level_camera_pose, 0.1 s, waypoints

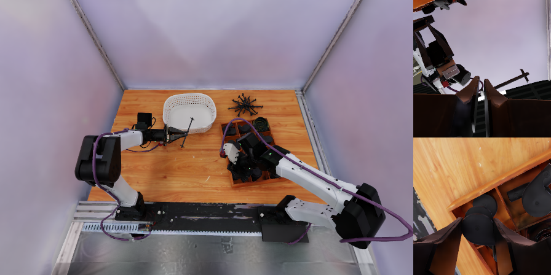R 123 756 273, -48 86 15, 35 3 94, 40. L -112 693 429, 95 28 14, -5 -32 95, 3. Camera 853, -2 86 51, 100 2 0
R531689318452586515535503594040 L472673357595528514495468595003

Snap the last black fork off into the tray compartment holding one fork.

R532694317455588514535503594000 L472673357595527514495468595000
